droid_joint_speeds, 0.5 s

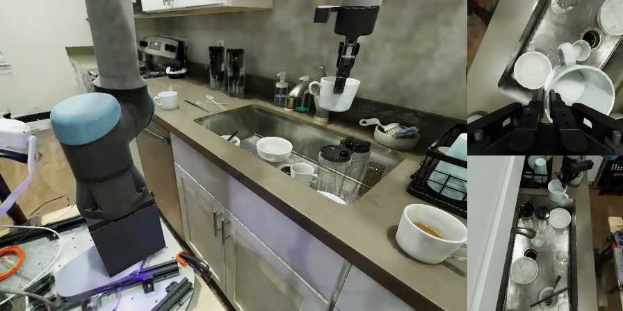R joints -221 -84 100 -108 -85 200, 499 -229 241, 8 6 -100, 87 48 10, 7. Camera -41 -499 362, 54 68 -50, 78 -63 0

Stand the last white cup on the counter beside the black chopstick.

[0.28, -0.05, -0.19, 0.23, -0.01, 0.15, 1.00]
